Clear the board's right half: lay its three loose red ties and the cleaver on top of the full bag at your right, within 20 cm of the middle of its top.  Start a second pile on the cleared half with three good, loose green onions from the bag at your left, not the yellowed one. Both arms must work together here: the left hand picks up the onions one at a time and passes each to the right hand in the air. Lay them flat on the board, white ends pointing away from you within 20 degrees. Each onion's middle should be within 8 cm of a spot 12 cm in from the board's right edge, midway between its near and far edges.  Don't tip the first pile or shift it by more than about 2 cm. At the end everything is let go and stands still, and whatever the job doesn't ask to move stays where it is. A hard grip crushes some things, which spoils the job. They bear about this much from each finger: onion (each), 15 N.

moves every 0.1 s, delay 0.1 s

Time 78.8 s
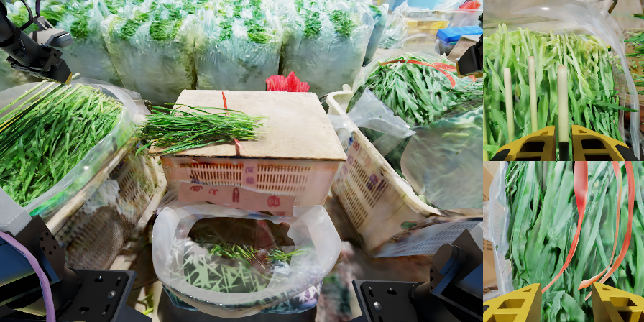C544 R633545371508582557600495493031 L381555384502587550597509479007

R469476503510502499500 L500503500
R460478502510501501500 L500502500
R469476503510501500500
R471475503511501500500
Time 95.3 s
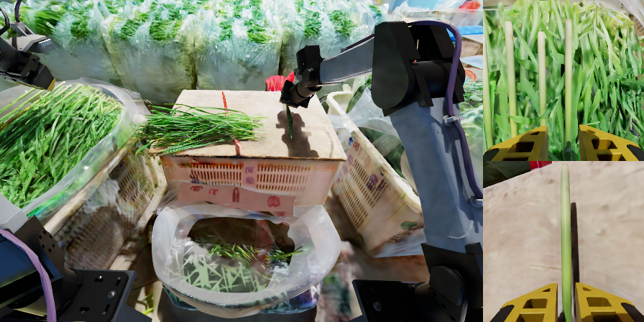C544 R542591426479568571593536493008 L371556379501588547598509481017

R505509508503498501500 L501493503503502499500
R505511508503498501500 L501497501
R505511508503498501500
R505508508503498501500
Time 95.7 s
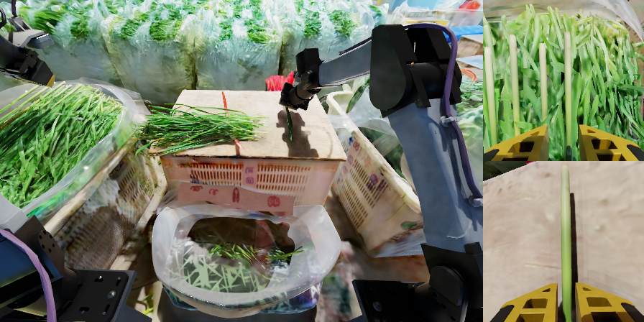C544 R542594426479568570593535493008 L371554380502587550598509480017

R506505508503498501500
R505503508504498501500 L500502499
R505502508504498501500 L500502499
R505502508504498502500 L500502499
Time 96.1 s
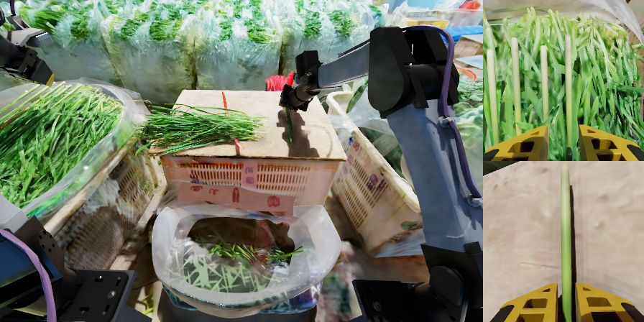C544 R542594426479568570593535493008 L371554380503587550598509480017

R506503507503498502500
R505503506503499501500
R503502504
R499500502
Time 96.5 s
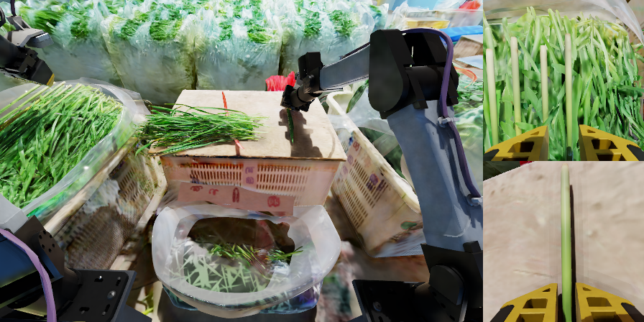C544 R544595428478566572593536495008 L371554380503587550598509480017

R497499500
R498500499
R499502498
R499502498
